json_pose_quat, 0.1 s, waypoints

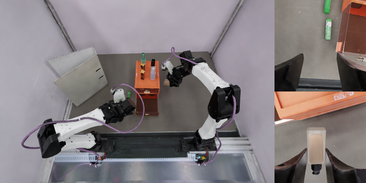R 362 -164 148, 18 55 -82, 95 -31 0, 32. L 194 140 125, 70 1 -71, 12 -99 10, 65. Camera -155 30 924, 51 3 -86, -1 -100 -4
{"right": {"position": [0.362, -0.164, 0.148], "rotation": [0.180, -0.772, -0.558, -0.245], "gripper": 0.032}, "left": {"position": [0.194, 0.140, 0.125], "rotation": [0.024, 0.922, 0.076, 0.378], "gripper": 0.065}}

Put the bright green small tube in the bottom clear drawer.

{"right": {"position": [0.362, -0.163, 0.148], "rotation": [0.182, -0.769, -0.561, -0.246], "gripper": 0.000}, "left": {"position": [0.226, 0.138, 0.152], "rotation": [0.060, 0.948, 0.015, 0.313]}}
